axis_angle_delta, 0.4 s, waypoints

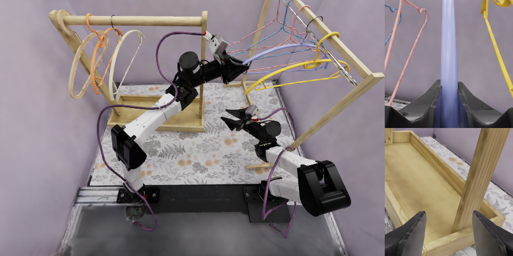R 305 -115 248, 55 81 21, 79 -58 19, 40. L 344 -147 479, 24 -93 28, -97 -24 4, 12. Camera -128 24 850, 52 2 -86, 0 -100 -2

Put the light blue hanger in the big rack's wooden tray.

right position: 0.0 0.0 0.0; rotation: 0.30 -0.94 -0.18 0.1; gripper: 3.9
left position: -0.9 1.9 3.2; rotation: 0.19 -0.95 -0.23 2.1; gripper: 0.0
